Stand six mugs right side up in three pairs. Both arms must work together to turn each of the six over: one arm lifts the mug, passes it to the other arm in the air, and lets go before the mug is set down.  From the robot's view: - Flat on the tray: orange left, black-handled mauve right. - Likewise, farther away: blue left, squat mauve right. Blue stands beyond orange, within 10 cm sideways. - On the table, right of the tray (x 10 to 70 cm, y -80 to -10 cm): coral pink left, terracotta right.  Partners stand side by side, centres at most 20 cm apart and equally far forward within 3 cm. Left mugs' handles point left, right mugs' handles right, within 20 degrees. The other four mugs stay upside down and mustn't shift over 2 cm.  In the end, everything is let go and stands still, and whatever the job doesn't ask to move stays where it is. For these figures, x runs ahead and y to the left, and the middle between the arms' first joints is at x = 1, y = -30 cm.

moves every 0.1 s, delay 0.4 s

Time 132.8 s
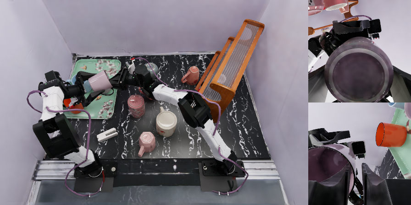C559 R439689389403506523510599514015 L435680382570549552454475585085

R501498500 L501498500
R501496499 L501500500501500499514
R500494499 L501501500501500499505
R500490499 L501504500
R500483499 L500508499
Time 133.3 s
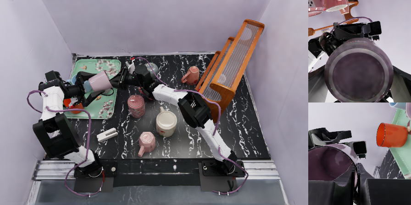C559 R439689389403506523509599515005 L435681382570549552454475585085

R500473499504499504496 L500506496
R499466499506499506496 L499503493
R501465500509499505496 L498490487496499500500
R504464501511499503496 L496477482496499500500
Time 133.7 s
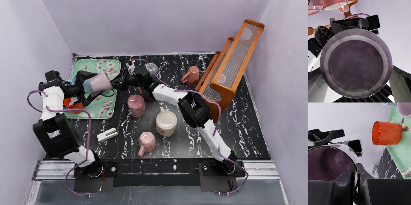C559 R439693389404513524515598509005 L435680383570547553455472585088

R504464501512499504496 L495478483497499501500
R504460498513499502496 L495472479498499502500
R505455497514498502496 L496471475496500502500
R506452496515498501496 L495466473496500503500
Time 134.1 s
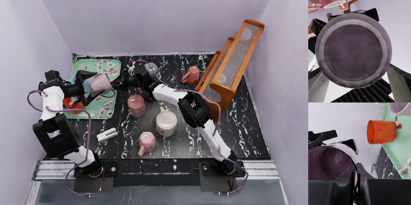C559 R440695389404517524519598507005 L435677382571547552455473585088

R504451497514498503496 L496474476496500502500
R505452497515499501496 L496481474497502508500
R506455496515499499496 L496487472498505514500
R509458493516499495496 L493491475501506521500
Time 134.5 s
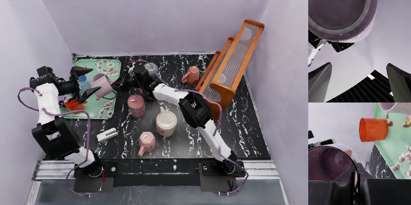C559 R442697388406525523527596510005 L432664379569547555456468584088

R510458491516498494496 L490503478501507526500
R511458490516498493496 L489518481499507527500
R511460489516498493496 L487524483499507528500
R511464486516497493496 L486524485500507529500
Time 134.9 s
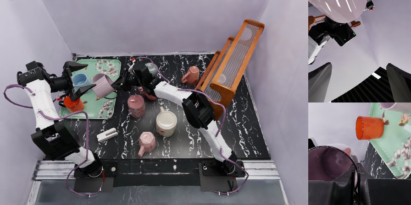C559 R444695387408531524535593515005 L431654374567549556462458582088

R510468482516497492496 L485523486501507530500
R509471479515496492496 L485521486502507531500
R509473477514496491496 L485519486503507532500
R510477477514497491496 L486516485504507532500
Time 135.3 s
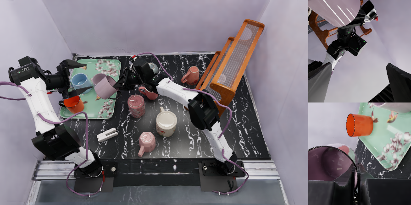C559 R450692385413541527548585522005 L430654371559559555480444581088

R512480478513497490496 L486513485506507533500
R513483478513498490496 L486511486507508534500
R514488477512498489496 L485511487508508535500
R515492477511498489496 L483512489507507534500
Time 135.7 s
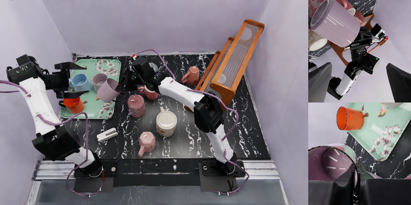C559 R454690380419551530558576530005 L427658369548568555499437578088

R515495477511498488496 L482514490507507534500
R515497478511498488496 L481516490506506534500
R515497479511498488496 L480518491506506533500
R514497480511498488496 L479517492506506533500
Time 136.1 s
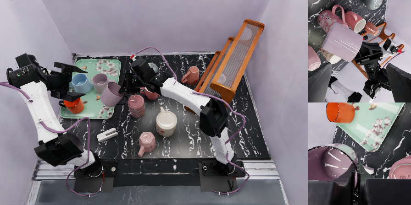C559 R459687374426559534568564536005 L426657366535572560523432569088

R514497481510498488496 L477516493506506534500
R513498482510499488496 L477515494507506534500
R513500482510499488496 L477515494507505534500
R513501483510499487496 L476514495507505534500
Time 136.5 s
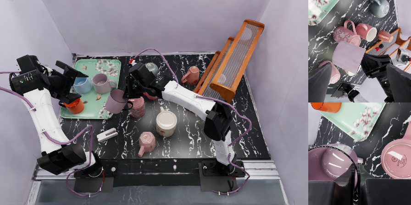C559 R465689367436567537576550541005 L424658363521573565546434559088

R513502483510499487496 L476512496508504534500
R513503485511499487496 L475511497508504534500
R512503487511499487496 L474511497508504534500
R512503488511499487496 L474509497509504534500
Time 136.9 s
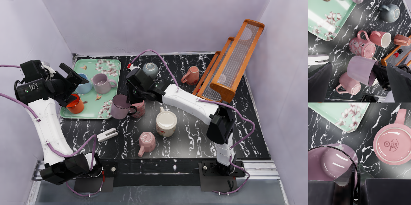C559 R469690361445573541582536545005 L422660360509570571567443547088

R512505489511500487496 L474508498509504534500
R512508490510500486496 L474507499509503534500
R511511491510500486496 L475506500509503533500
R509509494508500490496 L477505502507500526500
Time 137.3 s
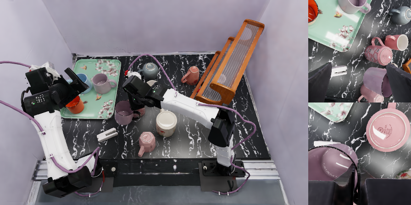C559 R473692356456577546585520548005 L420662358499563578584458535088

R506512499507500493496 L478504502505499521500
R503515502505501496496 L479504503504497517500
R502515503504501497496 L481506503502497515500
R497511503504500500496 L482508502501497514500
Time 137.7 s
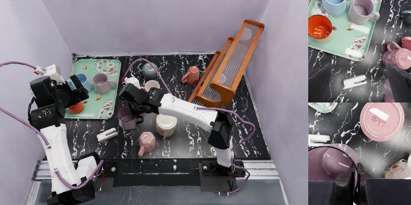C559 R476694352465579550586506550005 L418663356492553584595478523088

R494508503505500502496 L483507501501496513500
R493508503505499502496 L483507501501496512500
R493508503505499502496 L484508501501495511500
R492505503505499503496 L484507501501495510500
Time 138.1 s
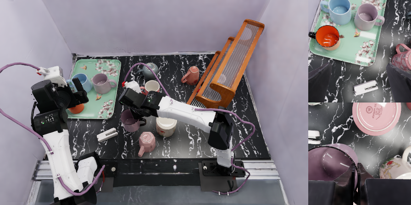C559 R479699351470581551587501550005 L417662356489548587597487519088

R492502503505499503496 L485508501501495508500
R492499503505499503496 L485507502500494507500
R492496503505499503496 L486507502499494505500
R493496503505500503496 L487508502499494505500
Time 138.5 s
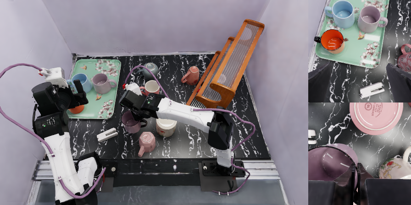C559 R479702351471581551587500550005 L416662356488545589598493517088

R493496502505500503496 L486508502499494504500
R493497502504499502496 L488508502499494504500
R494497502504499502496 L490504500499495503500
R496497502503500502496 L493500500500496502500
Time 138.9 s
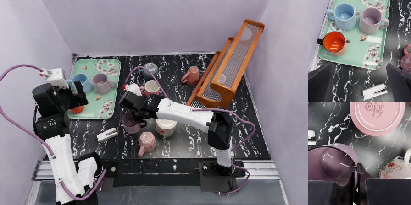C559 R479703351471581551587500550005 L415662356487544589599495516088

R498498502 L496499500
R500498501
R500498500
R501498500
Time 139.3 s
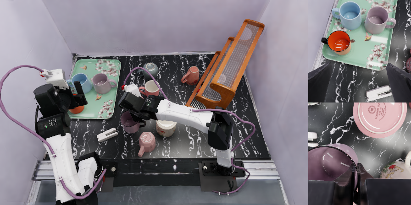C559 R477702352469579553586500550005 L412664356482544588598499521088

L502501500
L502501500
hold
hold
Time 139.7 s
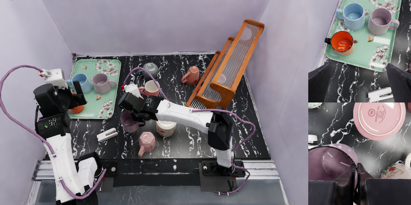C559 R477702352469578555587500550005 L412664356480544588597499522088

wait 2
R500516499
R500527499500500499496
R500529499
R497527500
R493521502
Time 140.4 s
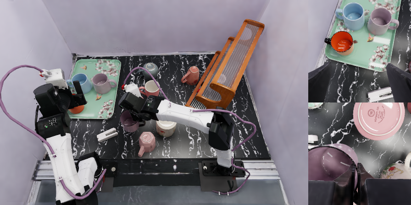C559 R477702352469578555587500550005 L412664356480544588598499522088

R492520503502500501496
R494520503
R495518502
R496519502
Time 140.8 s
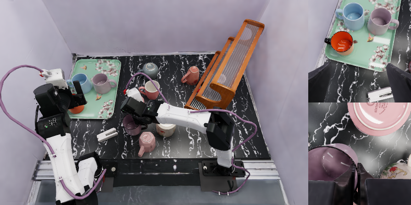C559 R479711351470579554586499550005 L412664356480544588598499522088

R497520502
R497522501
R497523501
R498524501
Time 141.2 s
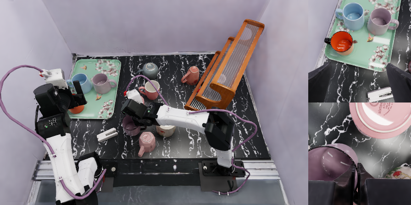C559 R478713351468577555587500550005 L412664356480544588597499522088

R498523501
R498521501499500497496
R498519501499500497496
R498519501499500497496
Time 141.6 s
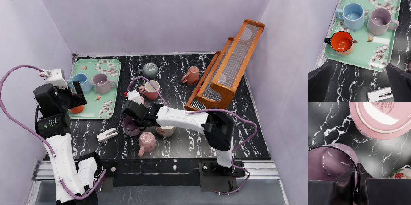C559 R478715352468577555587500550005 L412664356480544588597499522088

R499519501499500496496
R499519501499500496496
R500518501499500496496
R500513500499500497496
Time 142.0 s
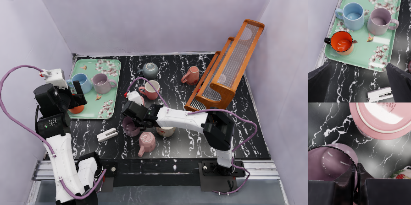C559 R477715352467576556587501550005 L412664356480544588597499522088

R500505500
hold
R500497500
R500497500
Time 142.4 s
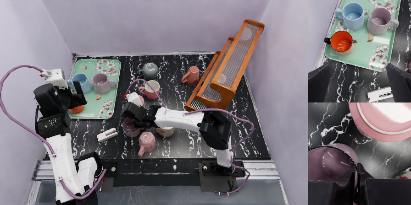C559 R477720352470578555587498550005 L412664356481544588598499522088

R500498500
R500498500
R500498500
R500498500
R500498500
R500498500
R500498500
R500498500501500500530
R500498500501500500530
R500498500500500500525
R502500499
R504501499
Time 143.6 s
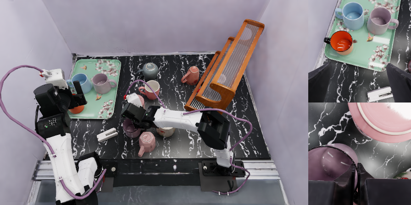C559 R477720352470578555587498550020 L412664356481544588598499522088

R503501499
R503500499
R504493498 L513503506501503500500
R504486497 L526506513501505500500
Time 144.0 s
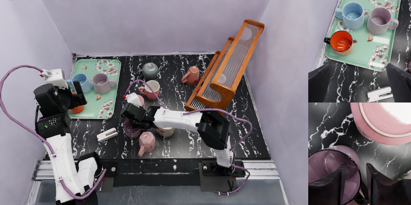C559 R476720352469577556587499550034 L412664356481544588598499522088

R503486497 L523505512501504500500
R502480496 L521501515504502501500
R502478495500501503500 L517499518506498501500
R502476494500501503500 L526502523506500500500
R500480494500501503500 L521500520506500500500
R503480493500502505500 L517498522506498500500
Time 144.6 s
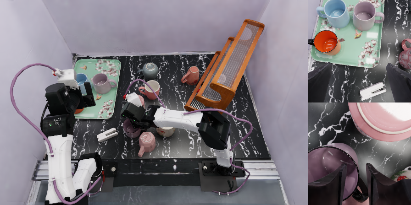C559 R478718352471578555587497550034 L422667359491546588599498511088

R507481491500504508500 L518498523507497500500
R511480489500505509500 L528499526507500500500
R511486490500504508500 L523499522506500499500
R511488491500503509500 L521499523507499499500
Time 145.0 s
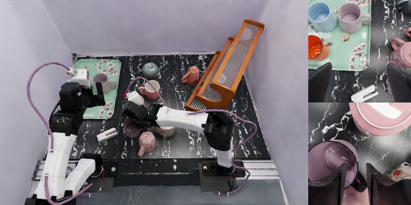C559 R478713350469577555586498550034 L432671363497545589600498504088

R513493493500502509500 L522498524508499499500
R517494492500501509500 L531499527508501499500
R511493494500500508500 L525498523507501499500
R510490495500499510500 L524498524507500498500
